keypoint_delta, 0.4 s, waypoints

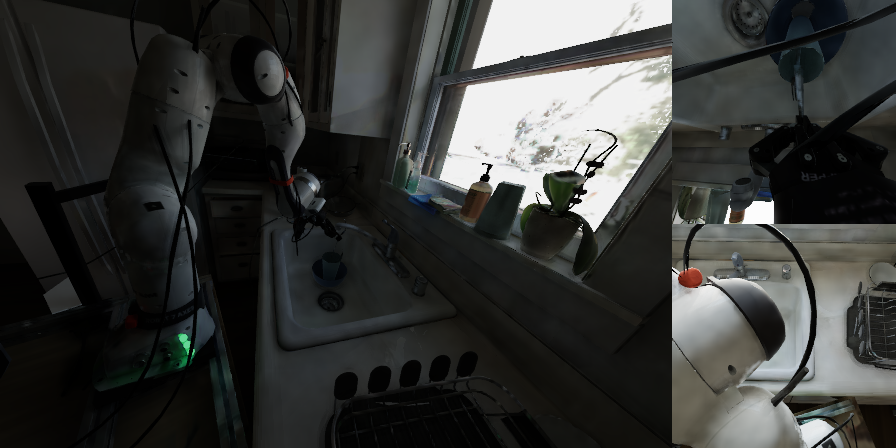R 59 444 824, 73 68 7, -12 3 99, 9. Camera 498, 5 42 91, 99 -11 0

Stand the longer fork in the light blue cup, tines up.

R491562504501499512502499496
